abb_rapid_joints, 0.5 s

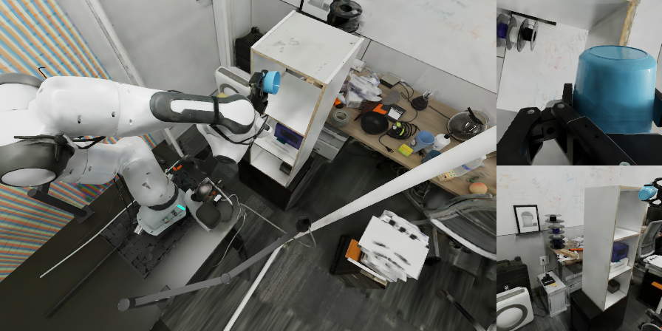R joints -17 -32 -13 -158 117 127 -64, 500 -109 268, 95 31 1, -8 21 98, 69. Camera -24 -474 849, 35 30 -89, 65 -76 0
MoveAbsJ [-17.0,-32.0,-12.5,-158.2,117.4,127.3,-63.6], vmax, fine, tool0;
g_MoveTo 68.9;

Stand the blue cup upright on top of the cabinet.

MoveAbsJ [-22.9,-40.2,-4.7,-153.2,110.9,133.2,-95.8], vmax, fine, tool0;
g_MoveTo 28.7;
